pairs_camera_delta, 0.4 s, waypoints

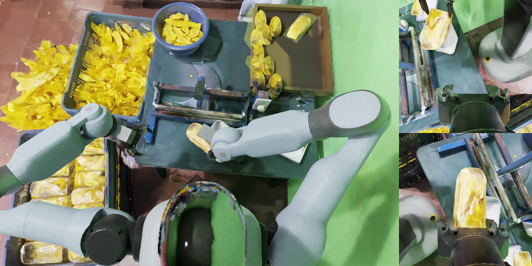R 65 51 1133, -5 7 100, 54 -84 9, 73. L -199 43 1117, 36 27 89, -41 90 -10, 84. Camera 1297, 1 -29 -96

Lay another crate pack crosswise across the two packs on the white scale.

R: position x=+141 y=-1 z=-3 rotation rx=-3.6 ry=-1.3 rz=-1.0 grip=-40 | L: position x=-134 y=+79 z=+11 rotation rx=-3.8 ry=-3.8 rz=-10.6 grip=-1
